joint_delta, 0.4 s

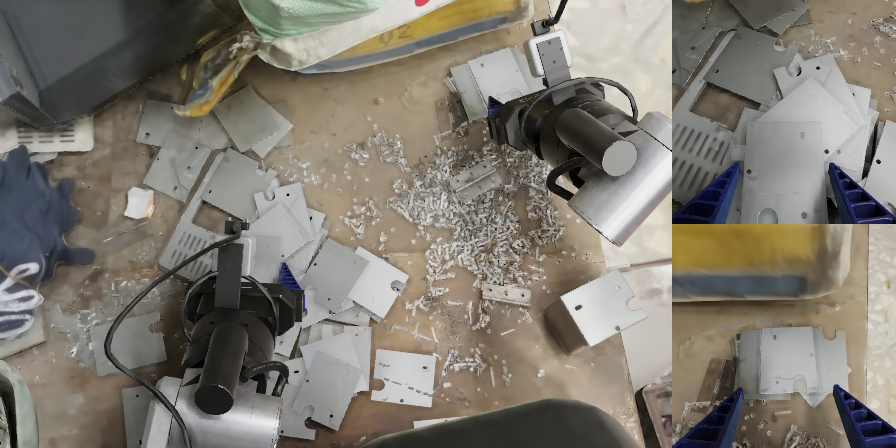R joints -29 -50 33 -92 -29 44 -55, 522 -282 64, 71 8 -70, 12 -99 0, 70. L joints 2 7 -23 -110 -3 53 81, 392 79 22, 68 -23 -69, -29 -96 2, 68. Camera 144 36 1097, 25 -6 -97, -23 -97 0

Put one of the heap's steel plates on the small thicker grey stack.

R500500500500500500500499 L500500500502500499500479
